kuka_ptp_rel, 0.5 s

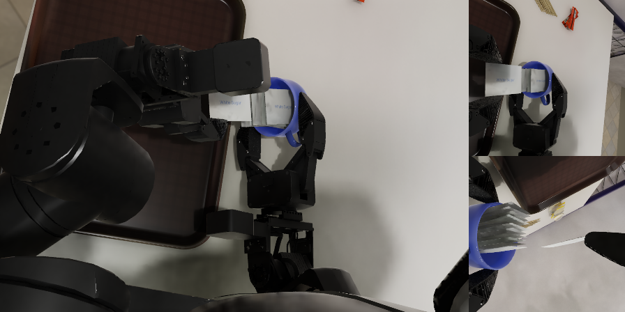R joints 22 -10 36 -97 60 12 -27, 373 -16 84, 97 22 -9, 19 -46 87, 85. L joints 11 30 -20 -144 -32 60 -69, 318 81 155, 27 -59 -76, -94 -33 -8, 48. Camera 88 233 875, 22 -24 -94, 23 -93 29

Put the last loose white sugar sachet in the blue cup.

R: PTP_REL {A1 -2.06, A2 -2.76, A3 3.76, A4 -0.44, A5 -3.55, A6 3.49, A7 -1.73}
R: GRIP(70.0)
L: PTP_REL {A1 -1.96, A2 -0.80, A3 -2.48, A4 0.93, A5 -0.87, A6 1.33, A7 0.32}
L: GRIP(35.9)
